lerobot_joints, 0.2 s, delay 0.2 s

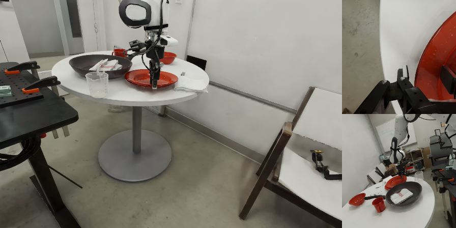R joints 1 46 -26 -111 27 150 -6, 534 -270 45, -5 -6 -100, 58 81 -8, 50. Camera 15 -763 336, 69 50 -52, 64 -76 11
{"j1.pos": 1.1, "j2.pos": 45.9, "j3.pos": -25.9, "j4.pos": -110.9, "j5.pos": 27.4, "j6.pos": 150.0, "j7.pos": -5.7, "grip.pos": 57}

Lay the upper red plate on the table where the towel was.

{"j1.pos": 1.1, "j2.pos": 46.0, "j3.pos": -25.8, "j4.pos": -110.4, "j5.pos": 27.2, "j6.pos": 150.1, "j7.pos": -5.5, "grip.pos": 57}
